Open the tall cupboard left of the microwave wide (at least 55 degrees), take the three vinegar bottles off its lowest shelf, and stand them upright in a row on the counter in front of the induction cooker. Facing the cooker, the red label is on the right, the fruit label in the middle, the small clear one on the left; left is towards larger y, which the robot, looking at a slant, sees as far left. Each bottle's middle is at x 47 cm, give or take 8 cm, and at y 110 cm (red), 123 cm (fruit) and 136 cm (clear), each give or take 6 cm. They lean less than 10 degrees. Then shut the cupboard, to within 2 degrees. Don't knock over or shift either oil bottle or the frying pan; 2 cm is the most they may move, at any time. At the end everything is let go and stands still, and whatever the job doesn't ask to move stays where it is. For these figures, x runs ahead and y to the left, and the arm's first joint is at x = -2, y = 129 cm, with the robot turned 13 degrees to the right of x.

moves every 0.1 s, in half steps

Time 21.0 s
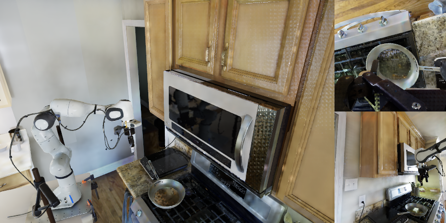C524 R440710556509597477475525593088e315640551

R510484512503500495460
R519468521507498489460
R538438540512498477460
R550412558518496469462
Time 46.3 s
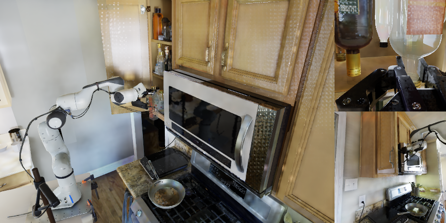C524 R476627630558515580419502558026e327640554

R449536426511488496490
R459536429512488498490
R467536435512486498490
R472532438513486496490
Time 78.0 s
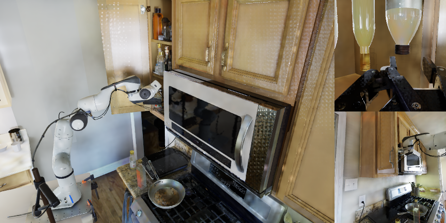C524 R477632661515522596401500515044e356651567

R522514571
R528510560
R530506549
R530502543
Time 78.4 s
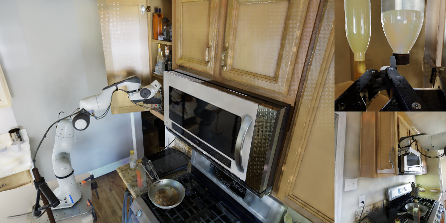C524 R477634669515523596401500515044e357652570

R529500539
R525498534
R522498535
R518500538
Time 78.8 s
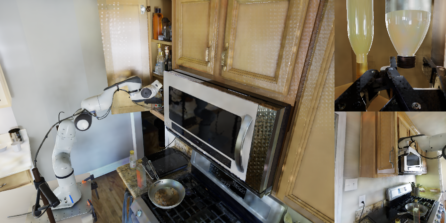C524 R479635671516523596401500516044e359654571

R517500541
R514500544
R513500540
R509498535
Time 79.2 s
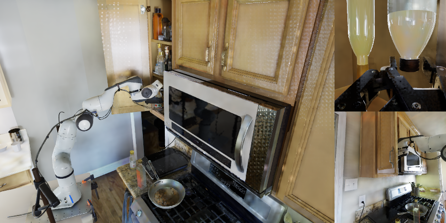C524 R480636673516523596401500517044e361655572

R507496527
R507494523
R507494521
R507494521
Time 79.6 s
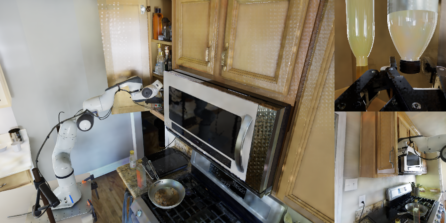C524 R480636675516523596401500517044e362656573

R505494517500498500460
R506492513500500500460
R502492508500500500460
R504494499499500498471
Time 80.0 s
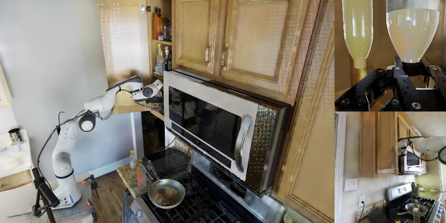C524 R481636677515523596401499516030e364657574

R504494492500500500471
R501494491500500500471
R499494492
R499494492
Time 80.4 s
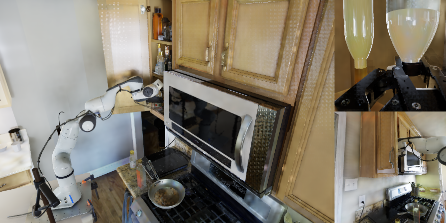C524 R481636678515523596401499516029e364658575

R499494492
R499494492
R499494492
R500494494
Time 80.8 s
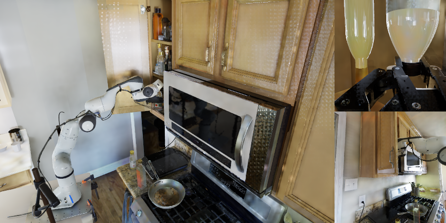C524 R481636677515524596401499516029e364658574

R499494496
R497494499
R496494501
R496494501
R496494501
R496494501
R494480495
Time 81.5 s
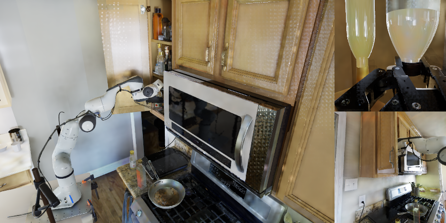C524 R481635676516524596401499516029e364658574

R492466488
R489462472
R486466456
R483480438
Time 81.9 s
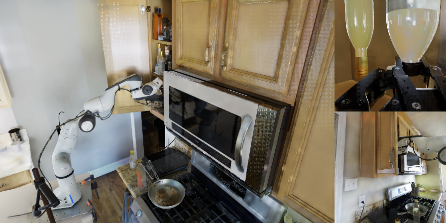C524 R480630673515523596401499516029e364657573

R479490427
R472502417
R465508410
R458512406
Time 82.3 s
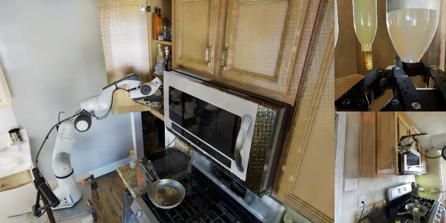C524 R479628664516524596401498517029e360654569

R455512403
R452512402
R450512402505498496490
R449526411505498496490
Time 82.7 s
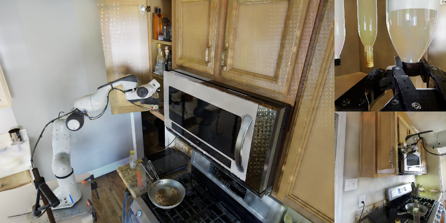C524 R475629648516526595401498517029e352648562

R445538419507496496490
R443558434507494496490
R441572447507494496490
R443582459508494498490
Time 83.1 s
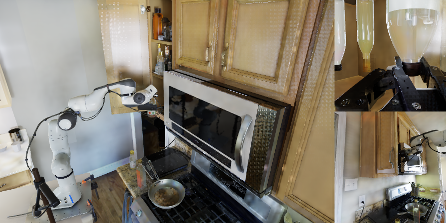C524 R470636639515527595401499515029e345644558

R442584468508494498490
R441586473510494497490
R442584474509494495490
R442582474509494495490
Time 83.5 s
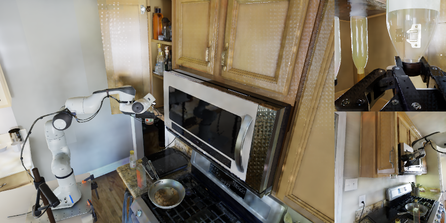C524 R465649635512527596401498513029e339642556

R440580475509494495490
R440576475509496495490
R438574476509498495490
R438574476509498495490
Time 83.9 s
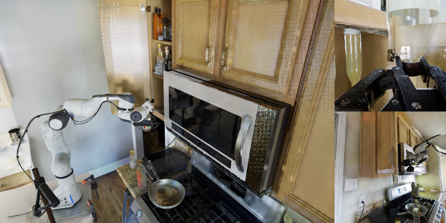C524 R459663632509527596401498510029e334641554

R436572476509498495490
R436572476509500495490
R436572476509500495490
R436570476509500495490
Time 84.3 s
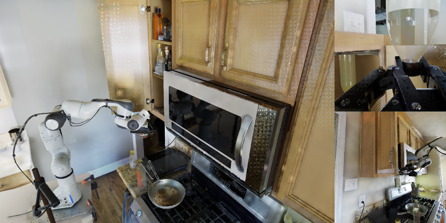C524 R453676629508527596400497509029e330640552

R438570476508502493490
R438568476510502493490
R438568476508504493490
R438568476508504493490
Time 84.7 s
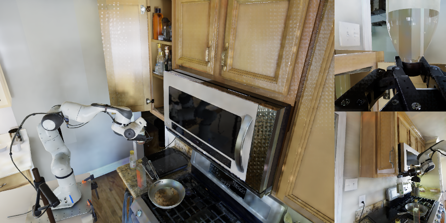C524 R445690625507527596400497508029e326640551

R438568476508504493490
R438568478508504493490
R440568477508504493490
R445568478508504493490
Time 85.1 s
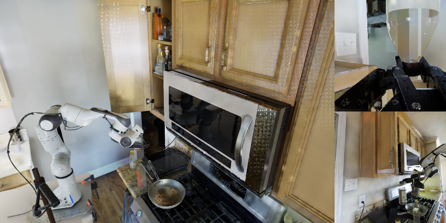C524 R439703622506526596400497507029e324640550

R447570479508506493490
R450570480506506494490
R453572483506504494490
R455572485506504494490
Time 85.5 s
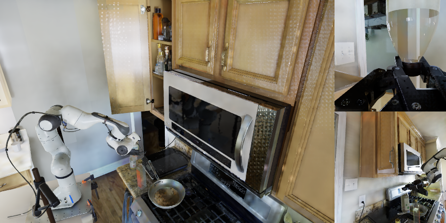C524 R433716620507526596400497508029e324640549

R460574485506504494490
R467580487506504494490
R471586488506504494490
R478590490506504494490
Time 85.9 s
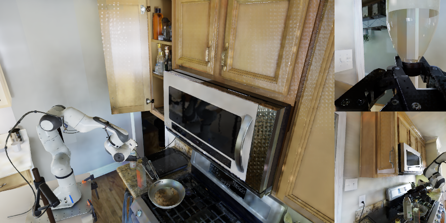C524 R428728618508526596400498509029e327640550

R481592491506504494490
R483592493506502494490
R484592495506502494490
R484590497507502496490
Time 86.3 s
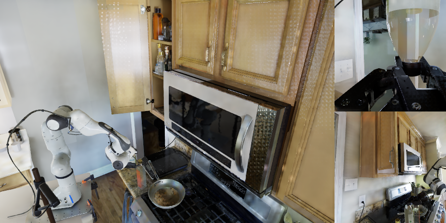C524 R426743616509527596400498509029e335641552

R484586497509502495490
R487558498509502495490
R489552497509502495490
R491542499509502495490
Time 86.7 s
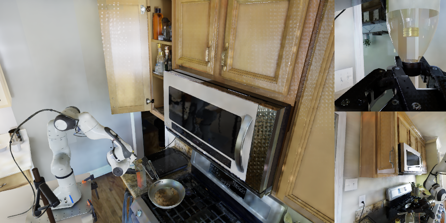C524 R425755616509527596401497510029e344644555

R494536500508500493490
R496524499508500493490
R496522501508500493490
R498518501508502493490
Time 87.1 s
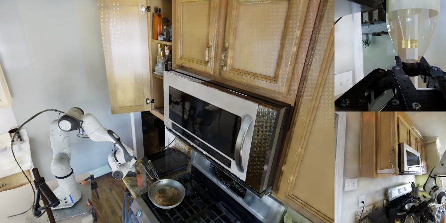C524 R424761616508527596400497509029e349646556

R496516501508502493490
R494514502508502493490
R494512502508502493490
R494510502509502495490
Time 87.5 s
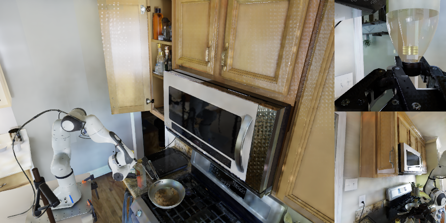C524 R425764616509526596400498510029e352647557

R494510502507502496490
R494508502506500494490
R494506500506500494490
R492506501505500494490
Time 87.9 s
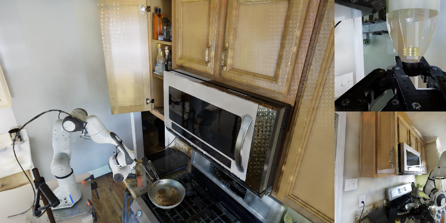C524 R425765616509525596400498509029e354648557

R492506501505502494490
R490506501505502494490
R490506501505502494490
R490506501505500496490
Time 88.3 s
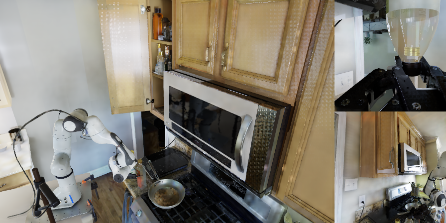C524 R425765616509524597400499510029e354648557

R489506499
R489506499
R492506501
R492506501
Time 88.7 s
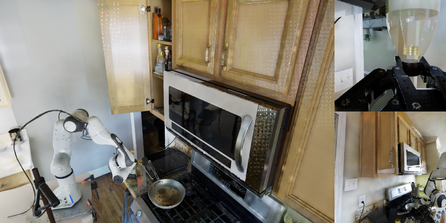C524 R425765616510522597400500510029e355649557

R492506501
R492506501
R492506501
R494506500
R494506500
R496506499
R496506499
R496506499496500501523
R496506499496500501523
R496506499496500501523
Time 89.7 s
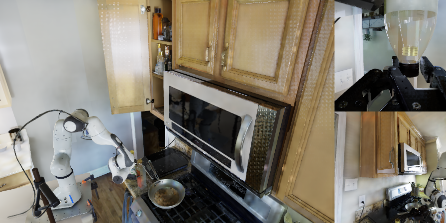C524 R424766616509522597400499510043e355649557

R497504499497500499515
R506496498
R510492497
R510492497
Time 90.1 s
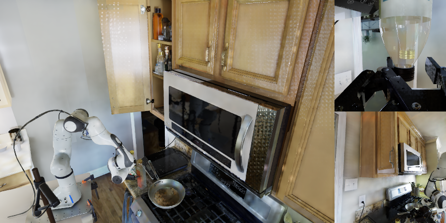C524 R423767616509523597400499510052e355649557

R510492499
R510492499
R508492498
R504494499
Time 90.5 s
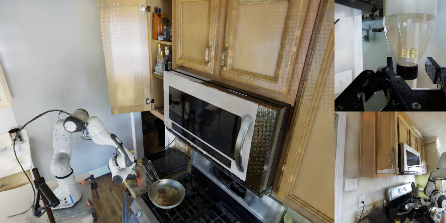C524 R424766616509523597400500510052e355649557

R501496497
R498474492
R496452487
R493412483494498502500
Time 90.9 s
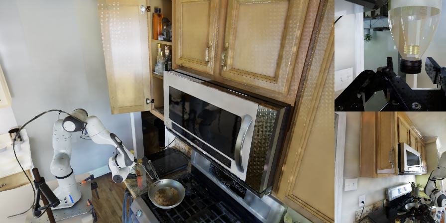C524 R425763615510523597401502510052e352647556

R483380480490496503500
R471352488482492502500
R461338496474488498500
R450342514465486494460
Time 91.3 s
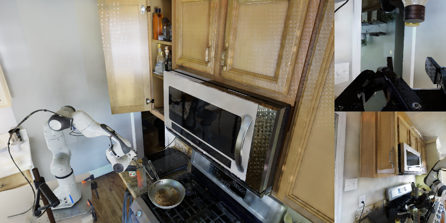C524 R425744613506531595400504505051e334642551

R443354531458482492460
R433368546454482487460
R429378554451484484465
R425384555453488477480
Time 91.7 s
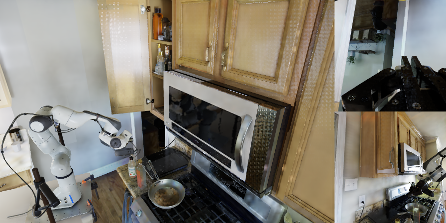C524 R419724617502548587401511496010e310640547

R423384554454490473491
R416384554457494470500
R412386553458498467500
R406390555461500464500
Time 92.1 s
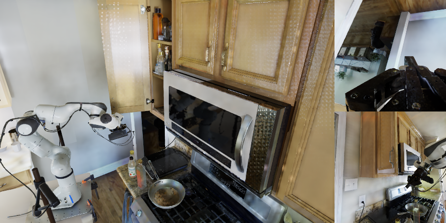C524 R406704627509568573405527487000e286647544

R404394556461502464500
R402396556463504463500
R404398556463506463500
R406398555463508463500
